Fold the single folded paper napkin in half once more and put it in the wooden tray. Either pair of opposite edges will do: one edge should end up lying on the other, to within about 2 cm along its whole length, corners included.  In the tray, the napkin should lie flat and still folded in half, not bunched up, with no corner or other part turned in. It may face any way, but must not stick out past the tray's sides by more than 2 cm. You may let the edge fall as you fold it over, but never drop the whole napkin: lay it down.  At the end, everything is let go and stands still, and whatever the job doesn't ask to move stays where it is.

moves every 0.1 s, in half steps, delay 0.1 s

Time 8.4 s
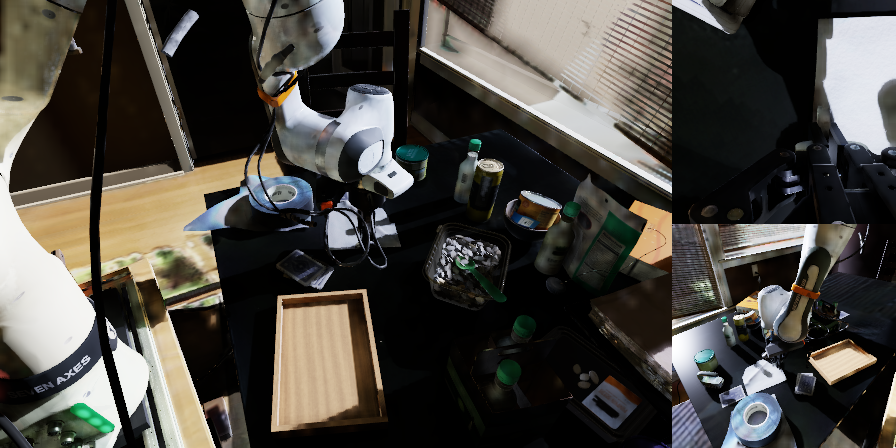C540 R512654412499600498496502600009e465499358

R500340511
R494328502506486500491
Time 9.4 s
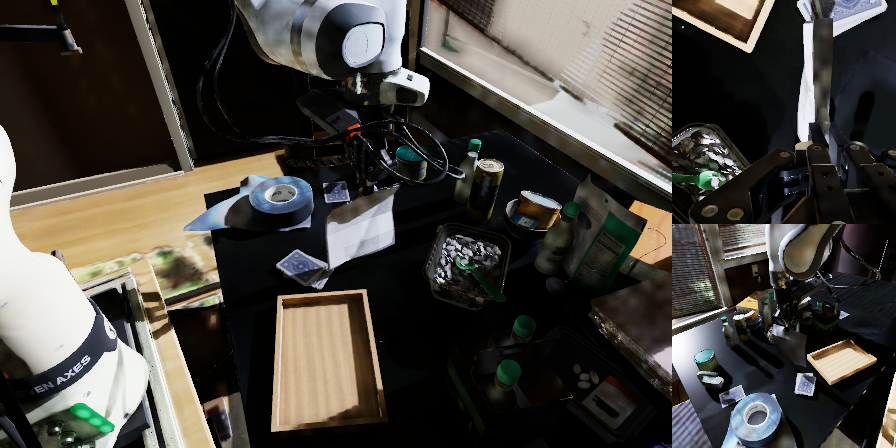C540 R510608396498600497444501583009e440473335

R484462372511414500491
R488472371511414500491
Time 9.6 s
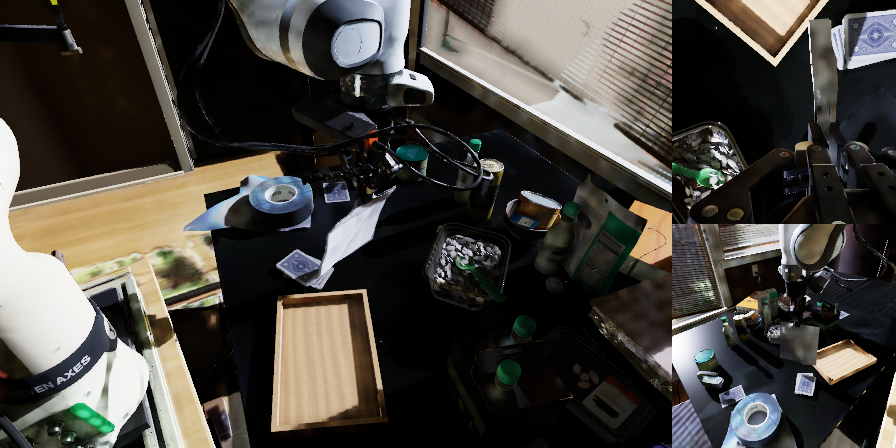C540 R509606386496600497427500568009e434470331

R490478372512414497491
R496482374512414497491
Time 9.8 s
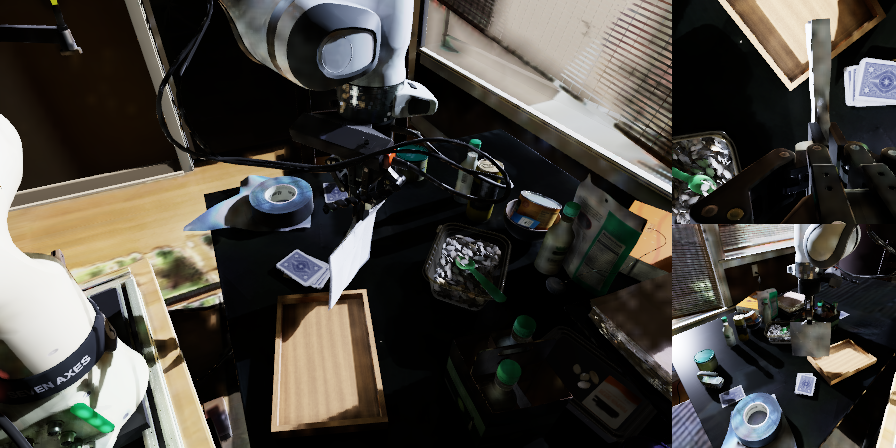C540 R507605374494600496414497551009e430468327

R499486377514414497491
R504490388513418495491
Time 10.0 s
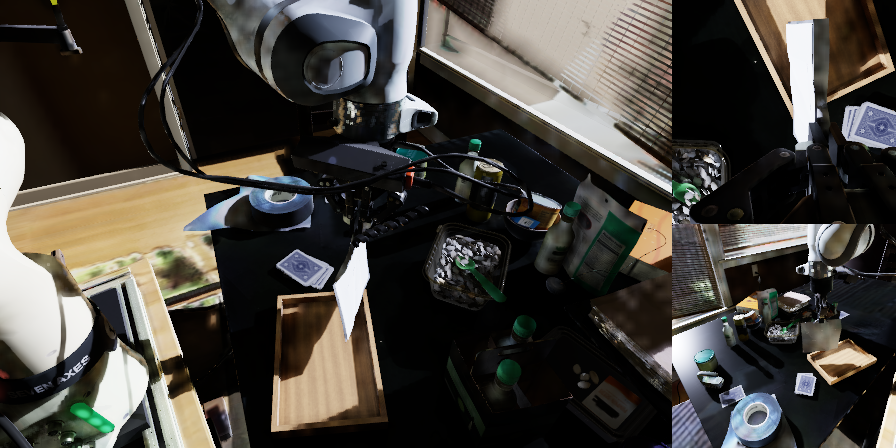C540 R505606363493600495405495531009e426467324

R507492397514424492491
R513490427513448490491
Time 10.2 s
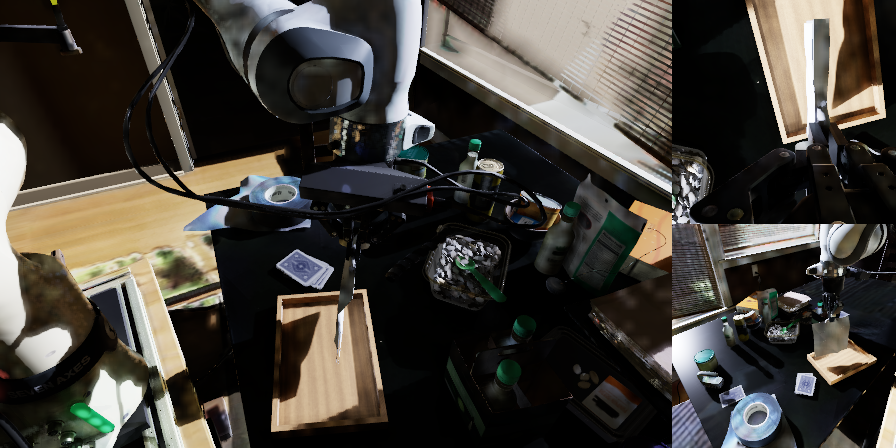C540 R503607353491600495401492511009e423467322

R519488451511470489491
R527484480510484487491
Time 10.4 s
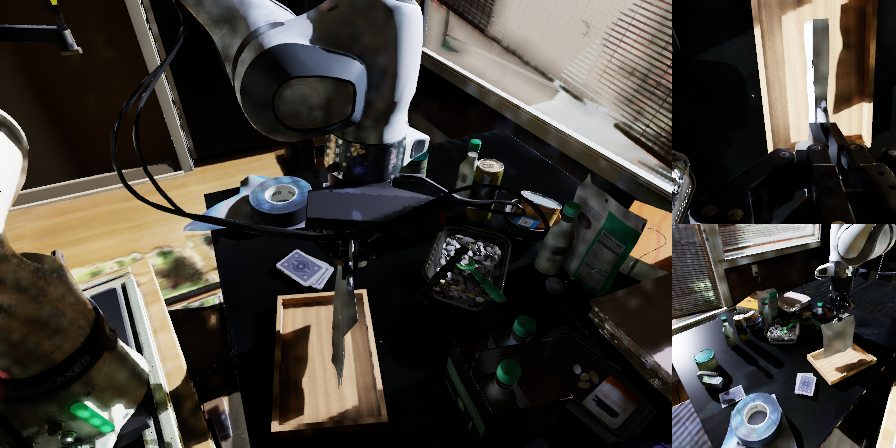C540 R501608346490599496400490499009e421467320

R532482498507490486491
R535480507507492486491
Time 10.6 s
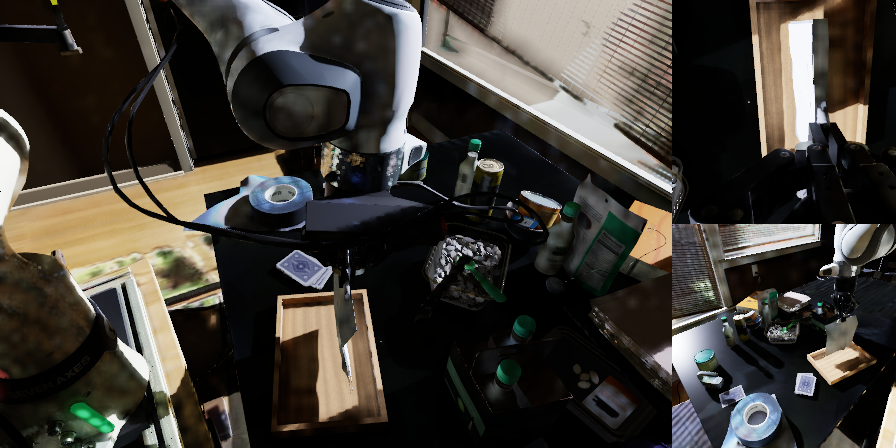C540 R500608344490599497401490496009e420466320

R538480508507494486491
R538480508507494486491
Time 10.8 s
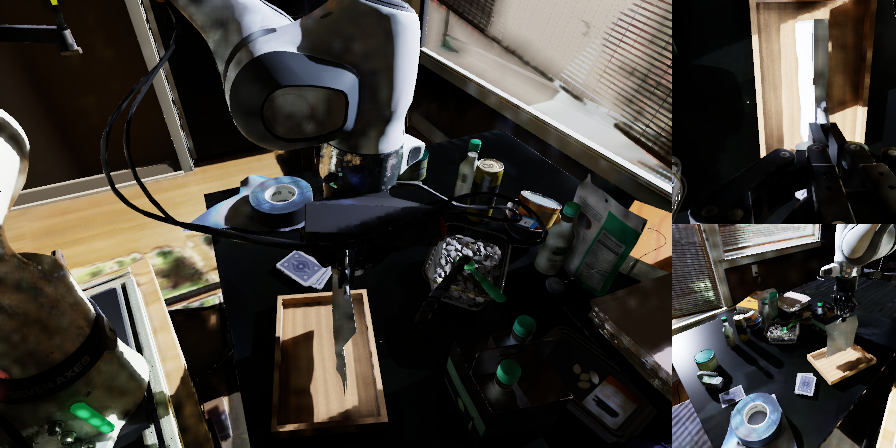C540 R500608344490599497401490496009e420466319

R538480508507494486491
R529484507506496489491
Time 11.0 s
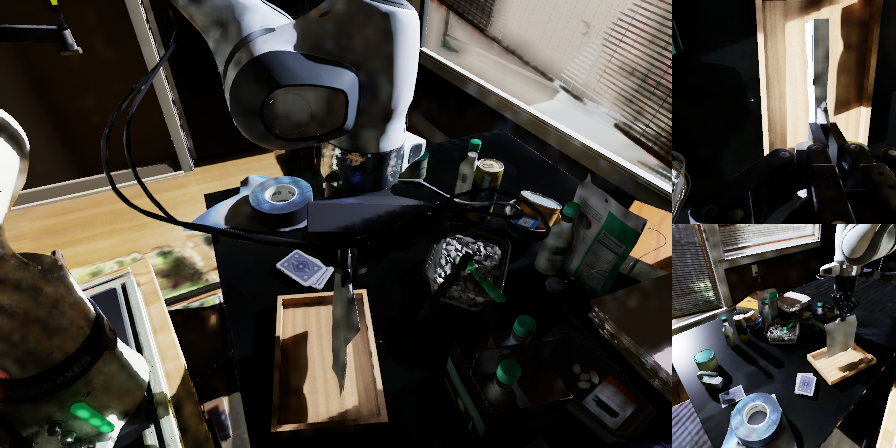C540 R502607344493600497400493494009e419466319

R519488505504498494491
R509494505
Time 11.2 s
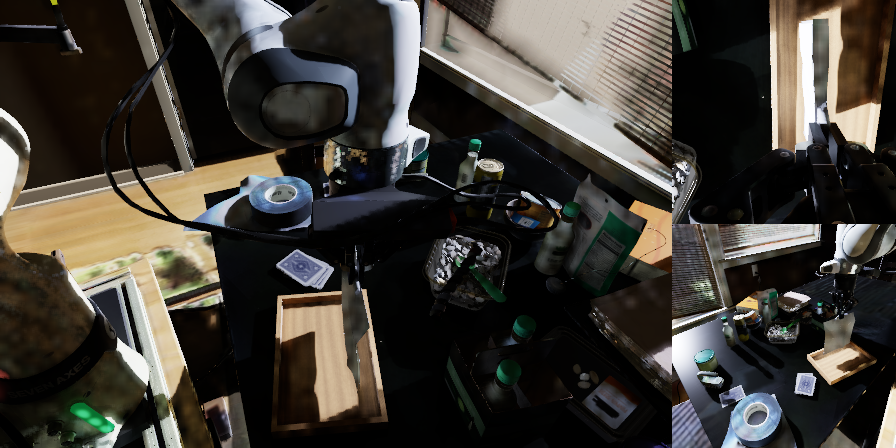C540 R504606344496600498400496493009e419466319

R502498506
R500502506
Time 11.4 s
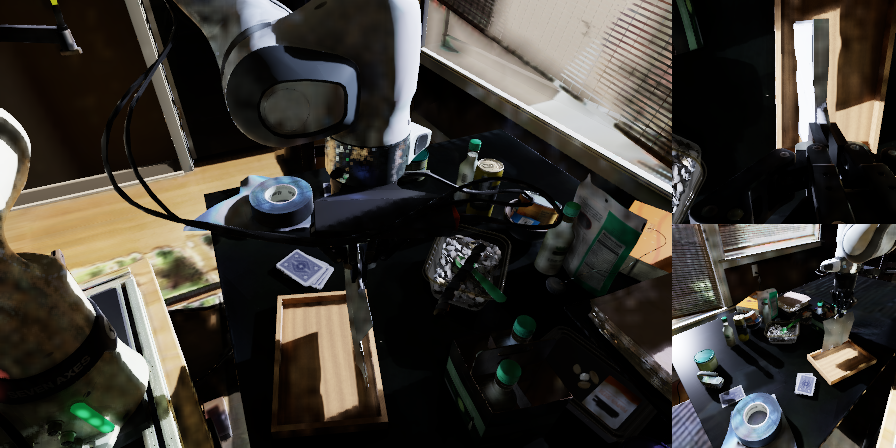C540 R505605344497600499400497493009e418466319

R500502504
hold
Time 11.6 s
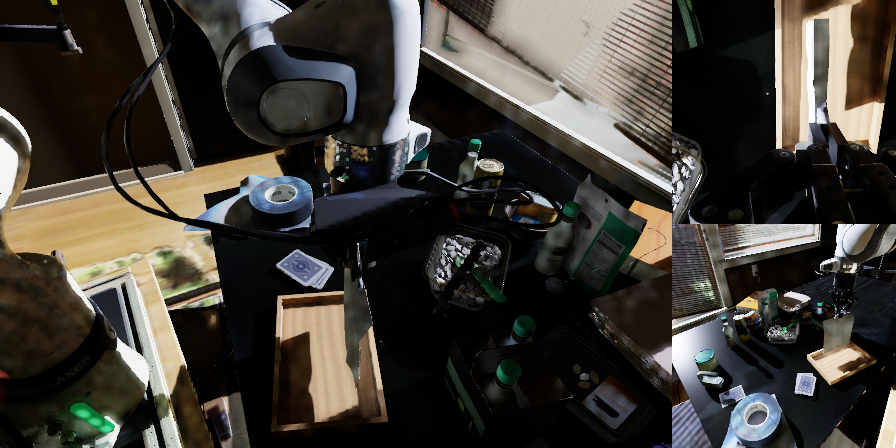C540 R505605345497600499400497493009e418466319

hold
hold
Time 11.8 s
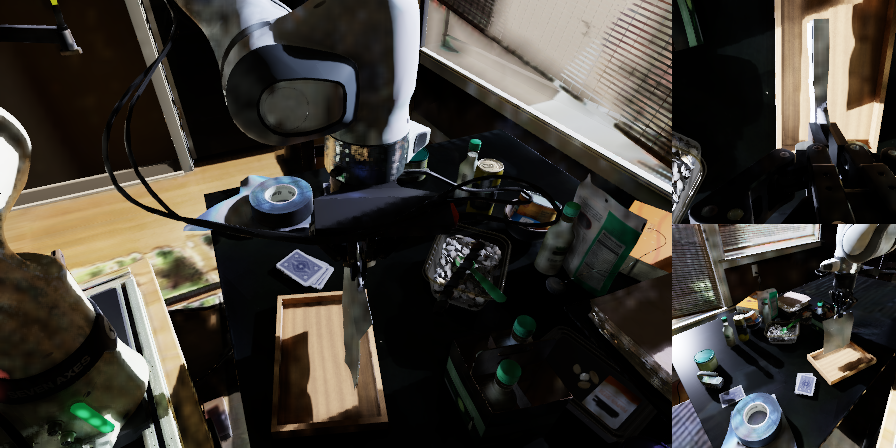C540 R505605345497600499400497492009e418466319

hold
hold
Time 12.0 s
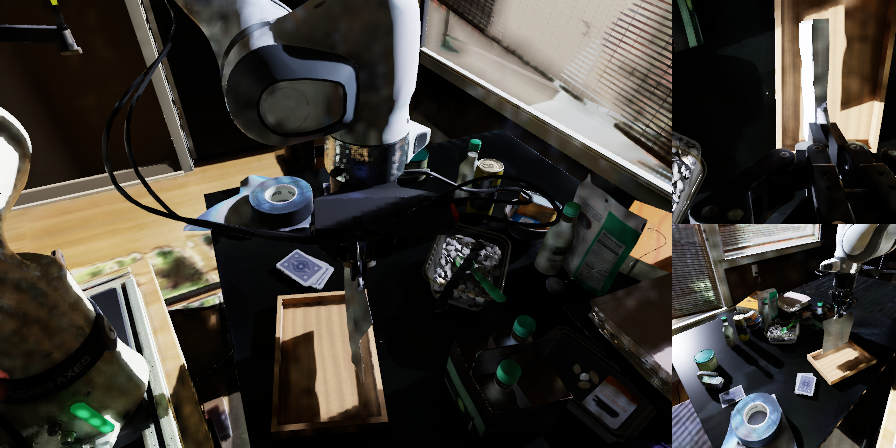C540 R505605345497600499400497493009e418466319

hold
hold
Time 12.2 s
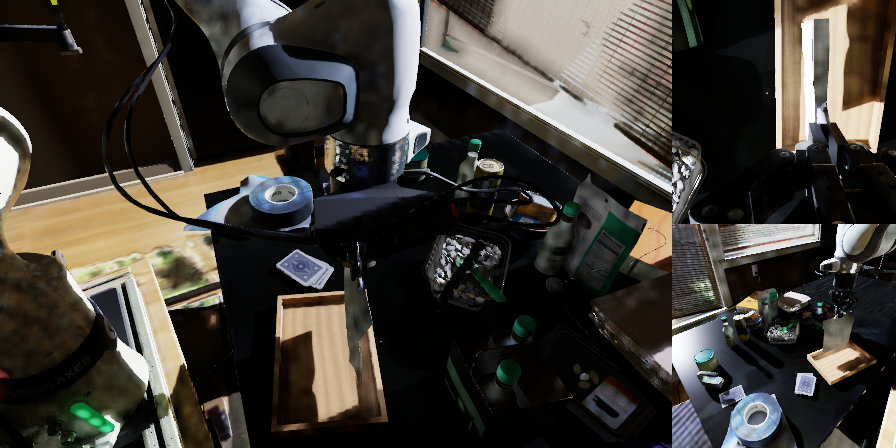C540 R505605345497600499400497493009e418466319

hold
R500508500
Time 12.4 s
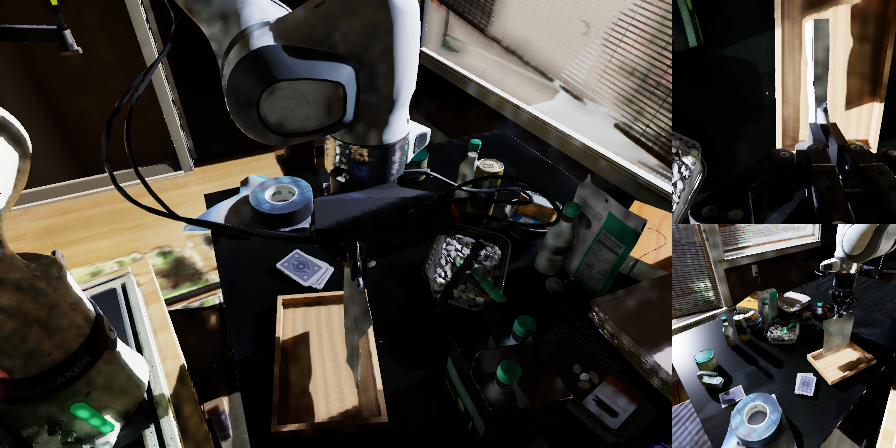C540 R505605345497600499400497493009e418466319

R500514500
R493530499
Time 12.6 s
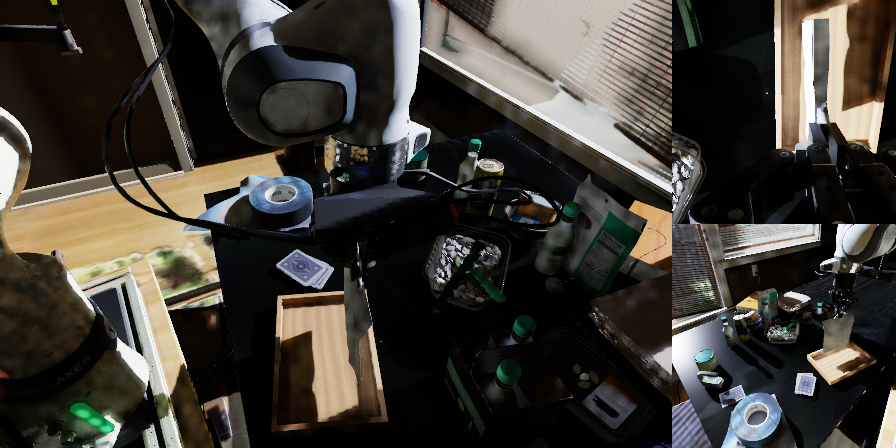C540 R504606345496600499400496493009e418466319

R487544499
R471560497
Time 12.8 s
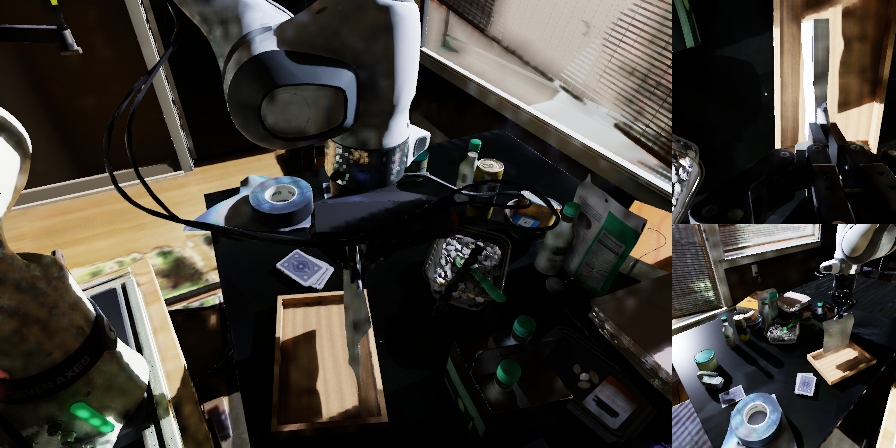C540 R504607345496600499400496493009e420466320

R454572498
R438574497
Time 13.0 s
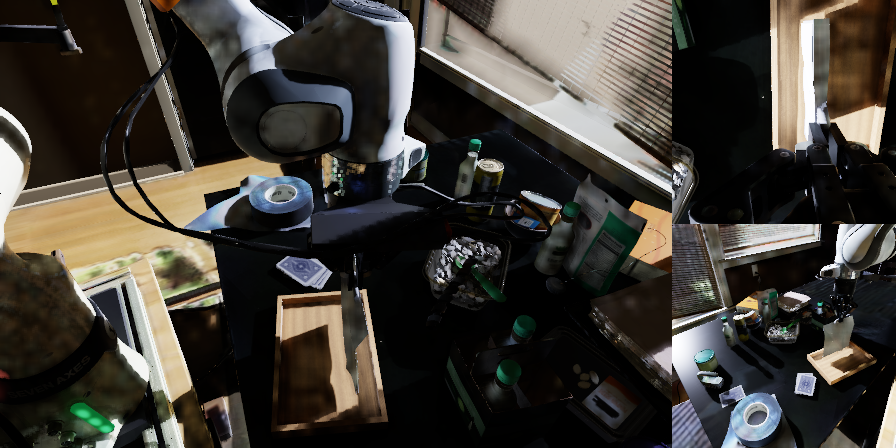C540 R503611344496600499400496492009e422467320

R428572497
R421568498
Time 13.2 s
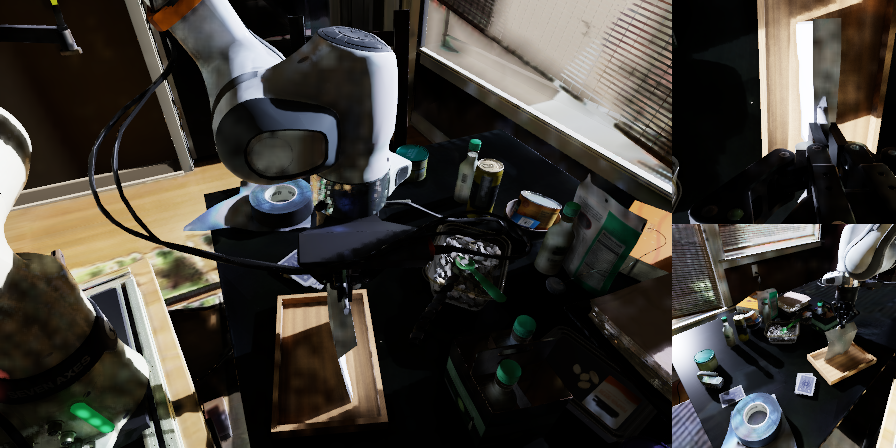C540 R498617344496600499400496492009e424467321

R420566500
R423566502
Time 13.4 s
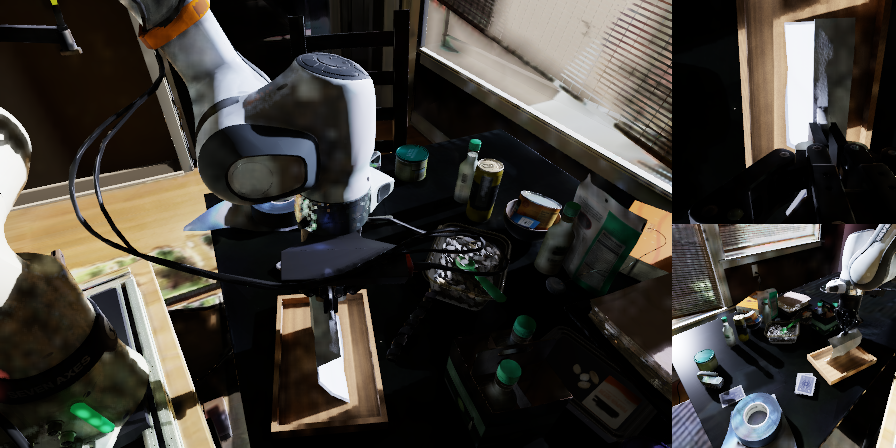C540 R493622343495600499400495492009e426467322

R425570503
R466568506
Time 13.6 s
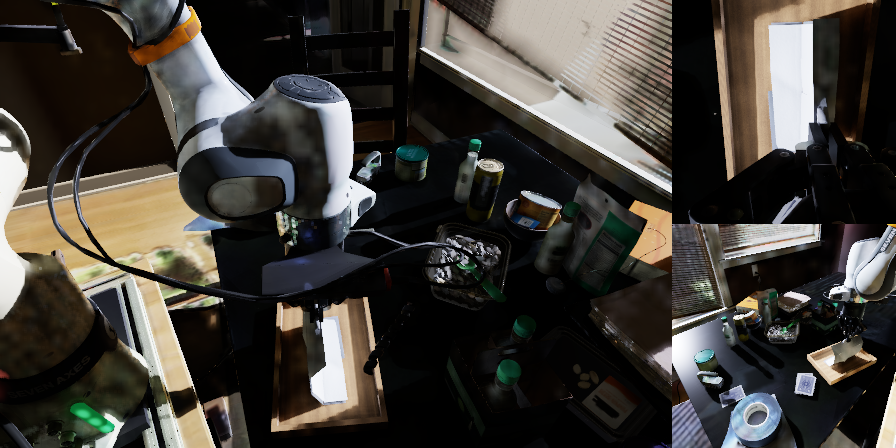C540 R488627343496600499400496492009e429468323

R506568508
R546564511
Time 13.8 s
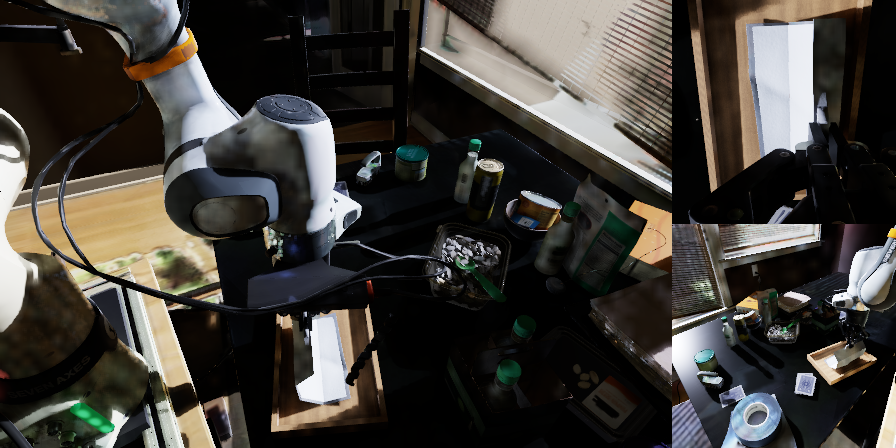C540 R484632342496600499400496492009e433469324

R572564512
R579572508
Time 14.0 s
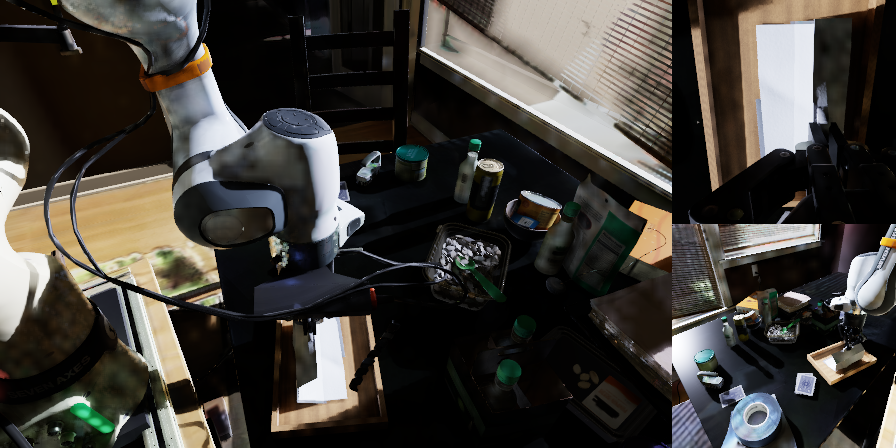C540 R487635343497600500400497492009e440471326

R575580504
R556582501
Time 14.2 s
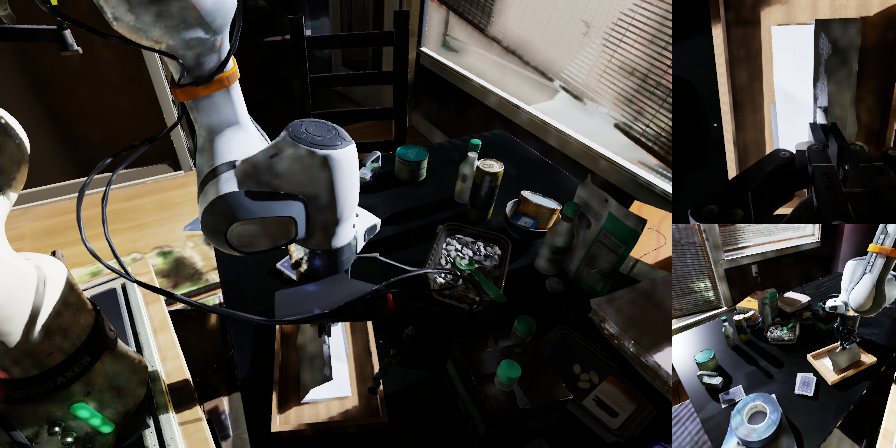C540 R493639344497600500400497493009e447474328

R540580498
R526564496
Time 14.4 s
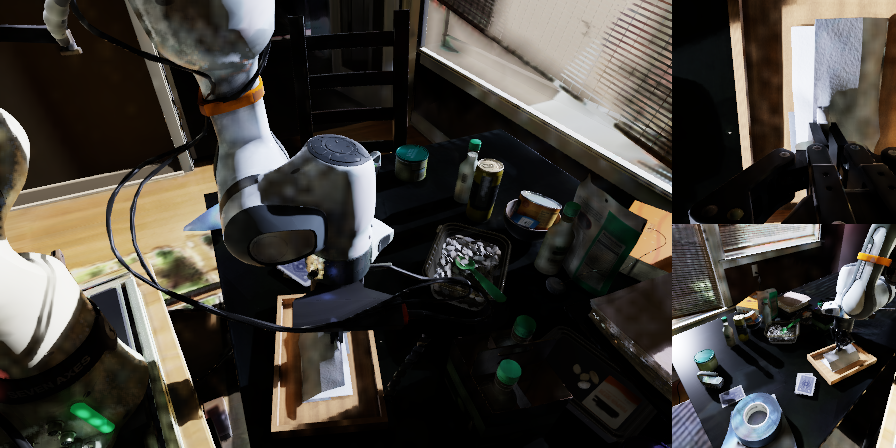C540 R496644345496600500400496494009e455478329

R517548495
R513528495
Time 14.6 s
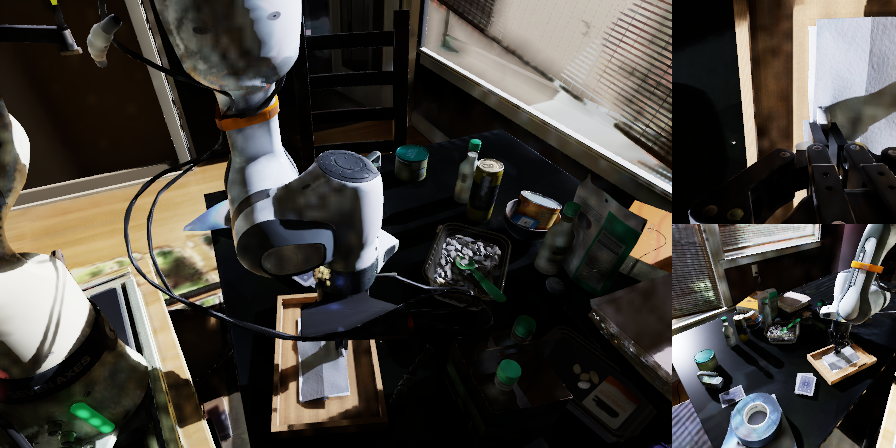C540 R498649345496600500400496494009e460482331

R508514494
R508506494
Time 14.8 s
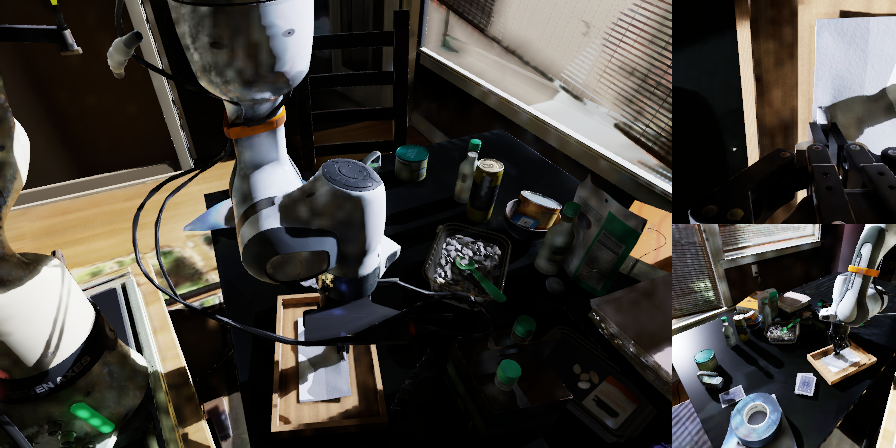C540 R498651345495600500400495494009e462484331

R506502493
R506500493
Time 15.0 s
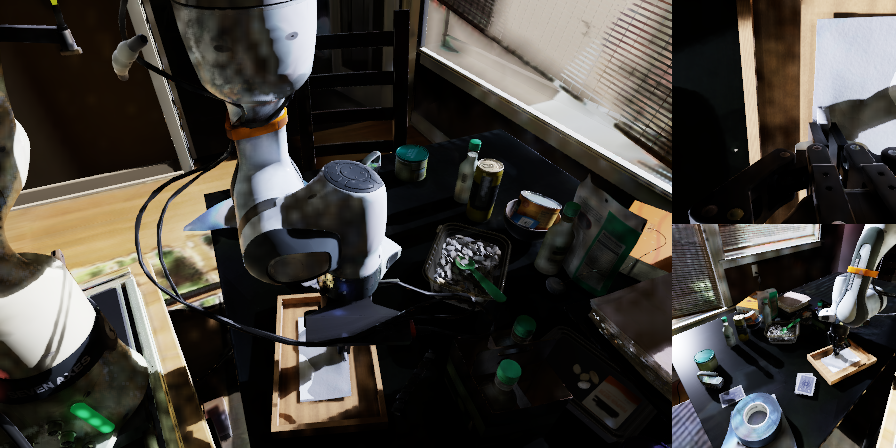C540 R499652345495600500400495494009e463484331

R503502492
R502502495
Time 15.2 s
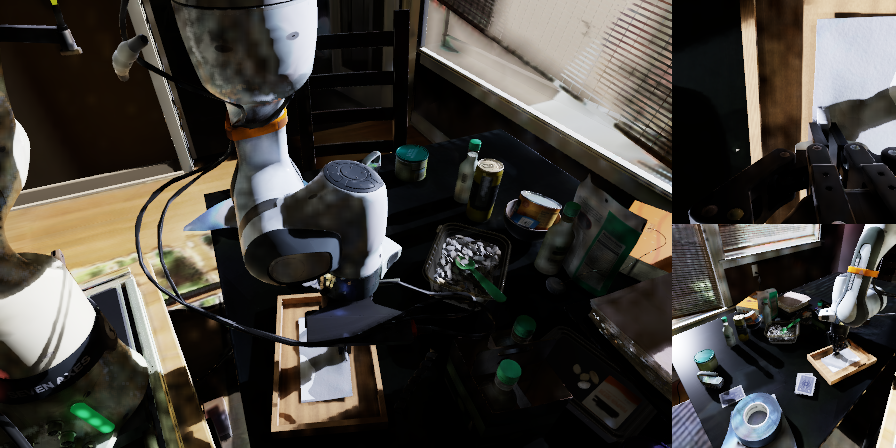C540 R499652345496600500400496493009e463484331

hold
hold
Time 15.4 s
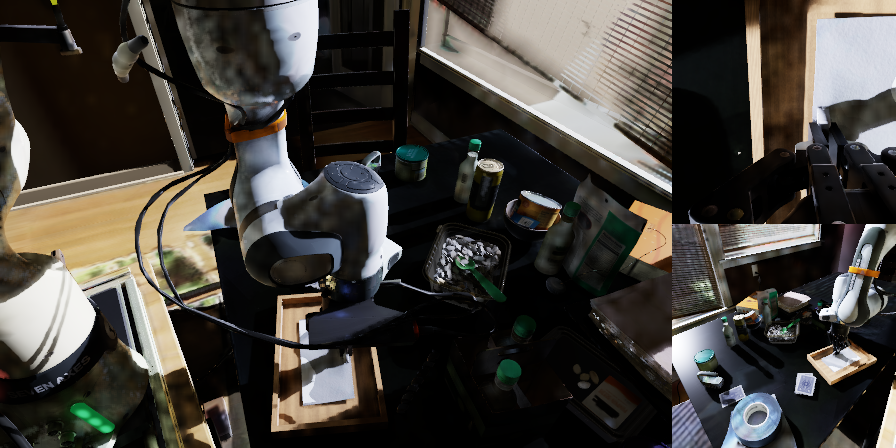C540 R499652344496600500400496492009e463484331

hold
hold
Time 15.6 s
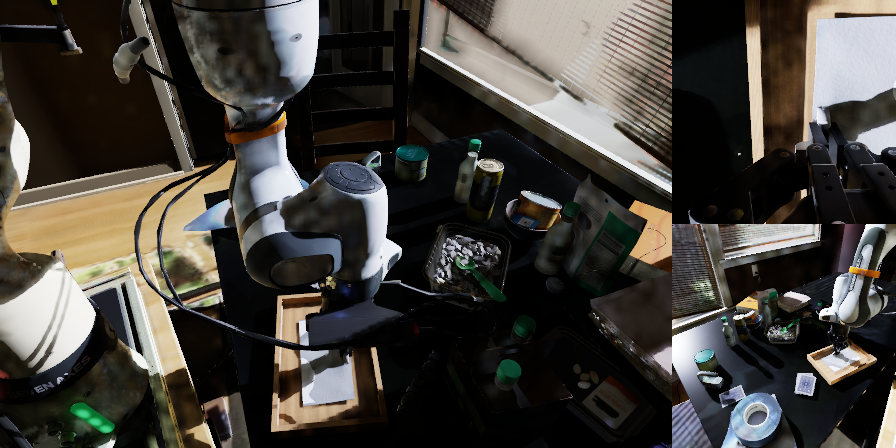C540 R499652344496600499400496492009e463485331

hold
hold
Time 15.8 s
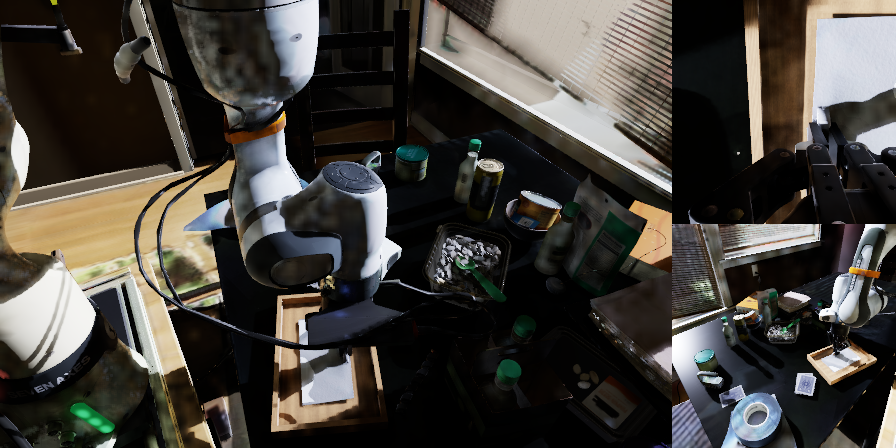C540 R499652344496600499400496493009e463485331

R499498498500502500540
R499496498500502500540
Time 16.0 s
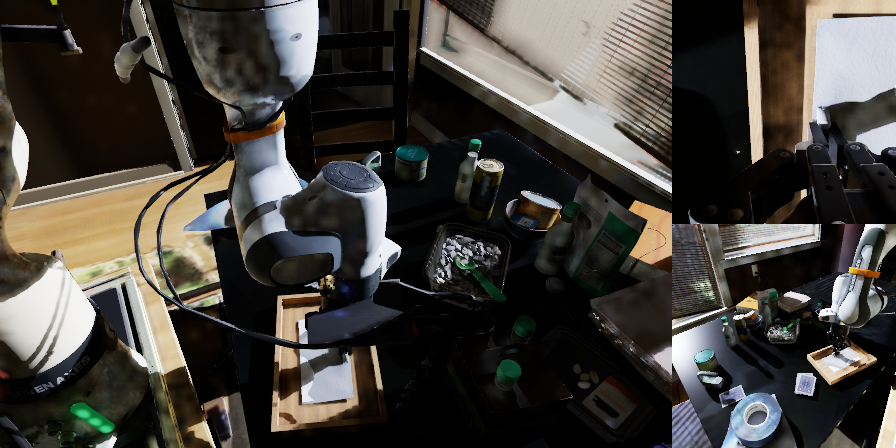C540 R499652344496600499400496493009e463485332

R499496498500502500539
R500494500500500500530
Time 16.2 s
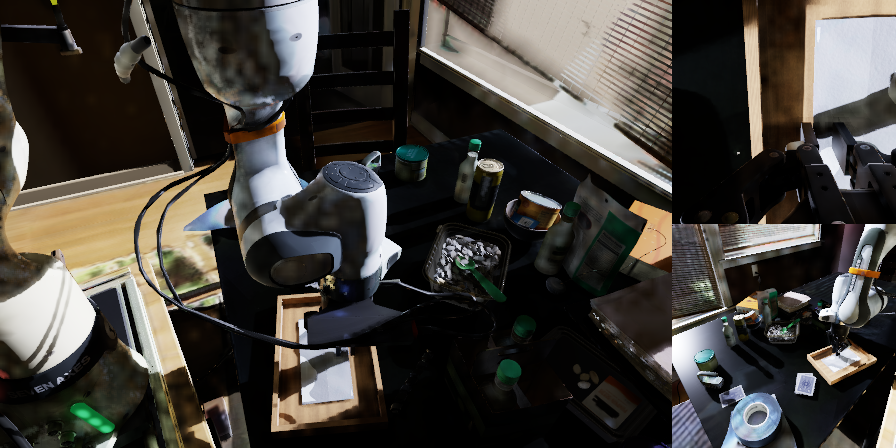C540 R499652344496600499400496493024e463485332

R500492500500500500520
R500490500500500500511
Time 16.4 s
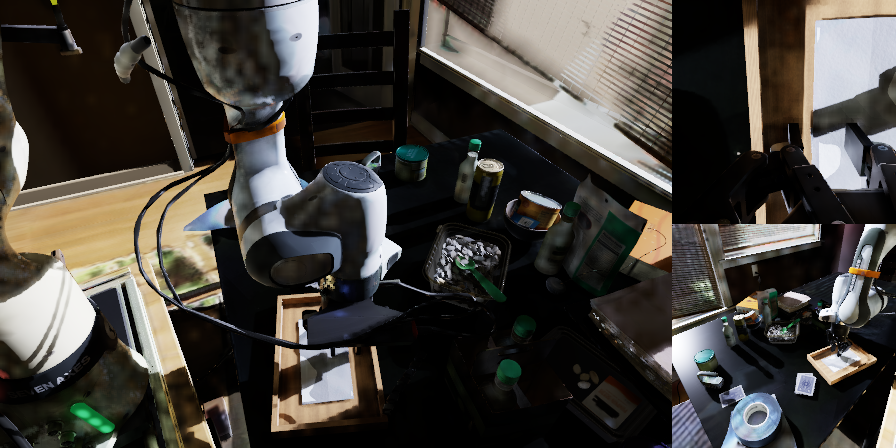C540 R499652344496600499400496493043e463485332

R500480500
R500468500
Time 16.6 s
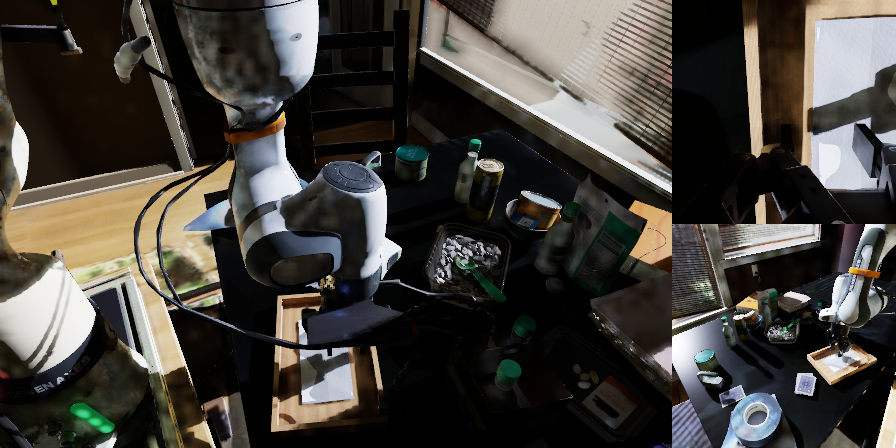C540 R499652344496600499400496493049e463485332

R500424500
R497382499
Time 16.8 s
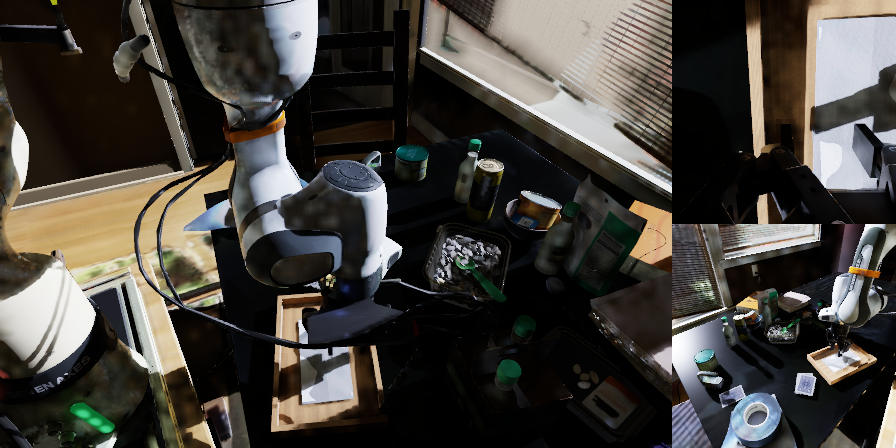C540 R500651345497600499400497493049e462484331

R490346498
R483324496
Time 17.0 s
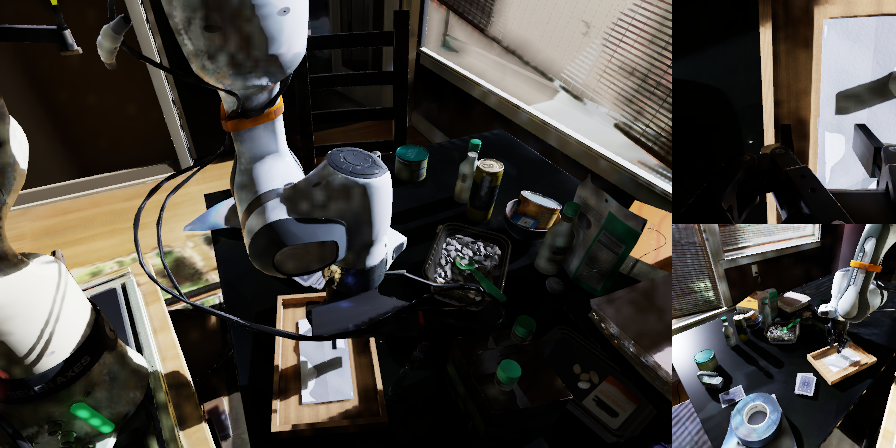C540 R502645345497600499400497493049e457480330

R474346495
R469376493
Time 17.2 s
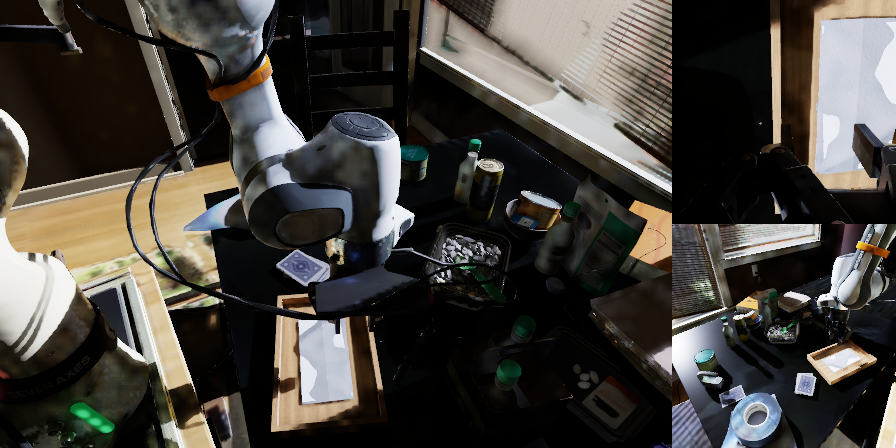C540 R503634345497600499400497493049e447474327

R466424492
R469460493
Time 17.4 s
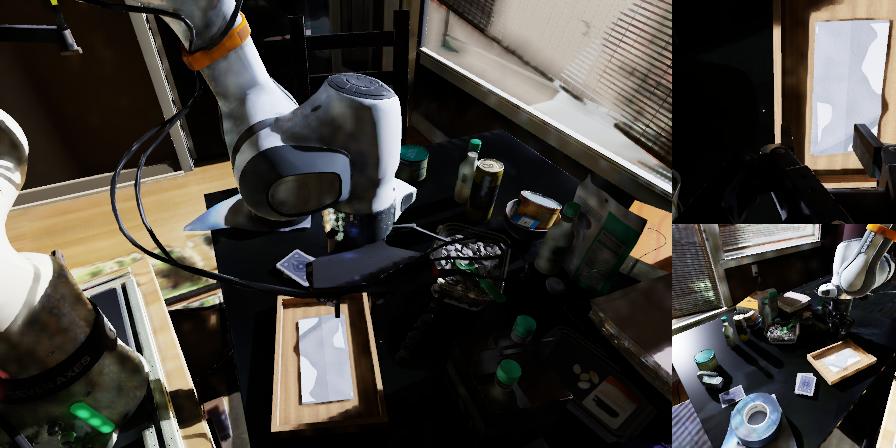C540 R503626345498600499400498493049e437470324

R472482494
R475490497
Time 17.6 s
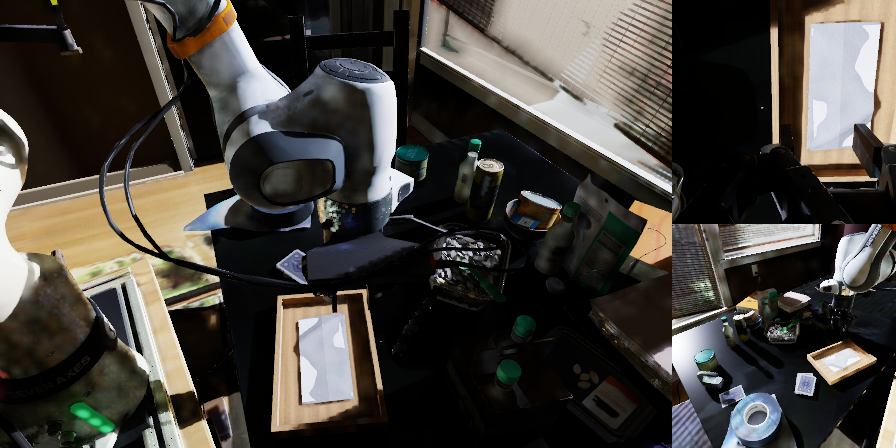C540 R502623345499600499400499493049e433469323

R480492498
R482490499
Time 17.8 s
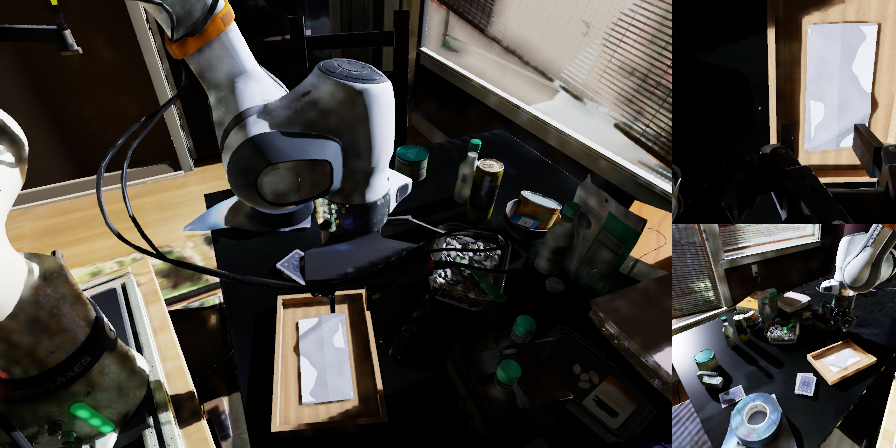C540 R501623344498600499400498493049e433469323

R484490498
R490490498
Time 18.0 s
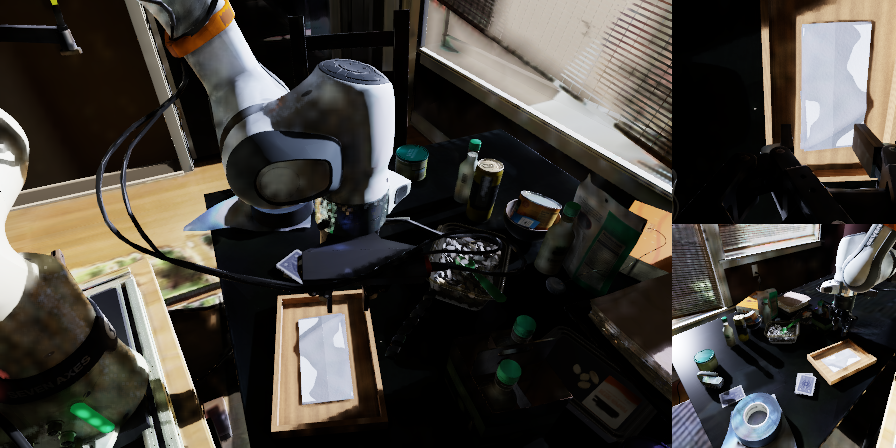C540 R500623345497600499400497494049e432469323

R495492498
R497494499
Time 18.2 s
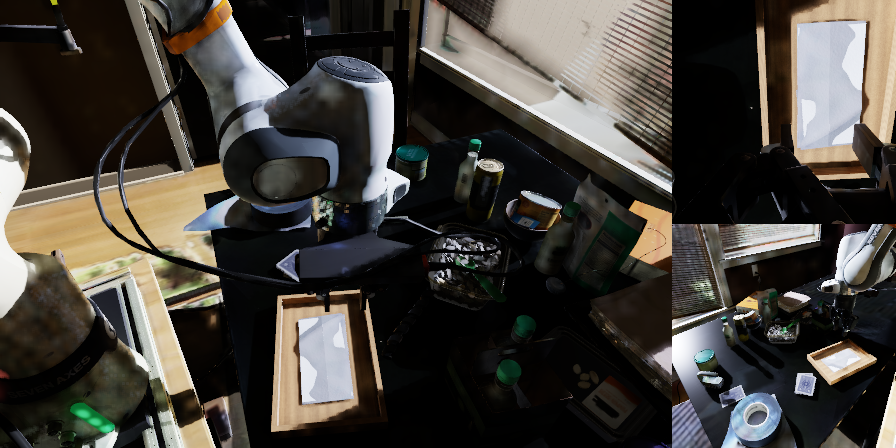C540 R500622344496600499400496494049e431468323

hold
hold
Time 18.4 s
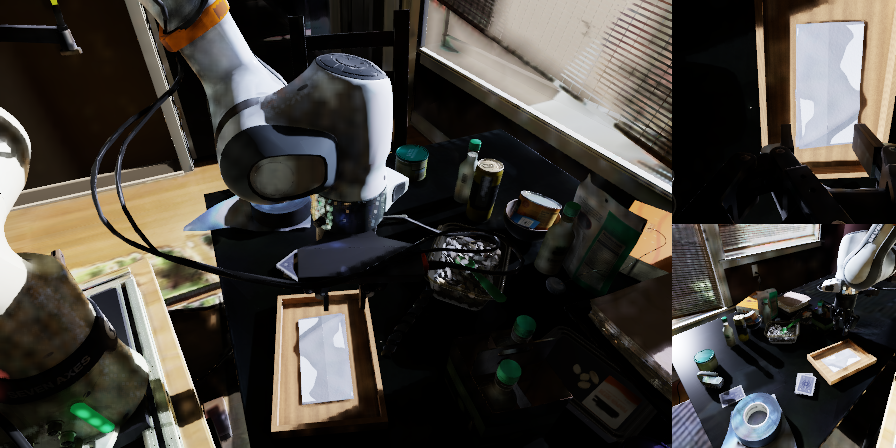C540 R499622344496600499400496494049e430468323

hold
hold
